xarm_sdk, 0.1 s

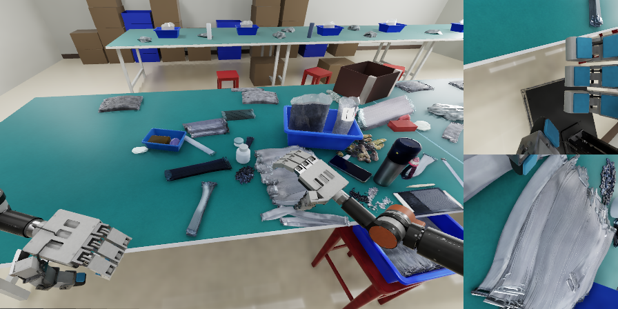R 609 -243 49, 28 1 -96, -96 -4 -28, 140, tips -102 -34 149, -162 -198 129, -133 -217 126, -105 -236 123. L 310 350 81, 4 -3 -100, 31 -95 4, 18, tips -99 70 133, -89 99 124, -63 114 123, -35 126 115. Base. Head 0 41. Camera 126 1 655, 75 0 -66, 0 -100 1
right.set_servo_cartesian([609.2, -242.7, 48.9, -163.8, -0.1, -87.9])
right.set_gripper_position(836)
right.move_thumb(-101.7, -34.4, 149.3)
right.move_index(-161.9, -198.1, 128.6)
right.move_middle(-133.5, -217.2, 125.9)
right.move_ring(-104.6, -235.8, 123.5)
left.set_servo_cartesian([310.5, 350.0, 80.8, 177.6, -1.4, 18.2])
left.set_gripper_position(106)
left.move_thumb(-99.2, 69.6, 133.0)
left.move_index(-88.9, 98.7, 124.5)
left.move_middle(-63.2, 114.4, 123.2)
left.move_ring(-35.4, 125.8, 114.6)
base.move(0.0, 0.0, 0.0)
head.move(0.0, 41.1)

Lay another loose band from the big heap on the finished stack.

right.set_servo_cartesian([608.8, -240.9, 49.0, -163.8, 0.0, -87.9])
right.set_gripper_position(850)
right.move_thumb(-101.7, -34.9, 149.2)
right.move_index(-161.8, -197.9, 128.7)
right.move_middle(-133.3, -216.9, 126.0)
right.move_ring(-104.3, -235.5, 123.7)
left.set_servo_cartesian([310.5, 349.8, 80.8, 177.6, -1.4, 18.1])
left.set_gripper_position(110)
left.move_thumb(-99.1, 70.1, 132.6)
left.move_middle(-62.7, 113.6, 122.5)
left.move_ring(-35.0, 124.9, 113.7)
base.move(0.1, -0.2, 0.0)
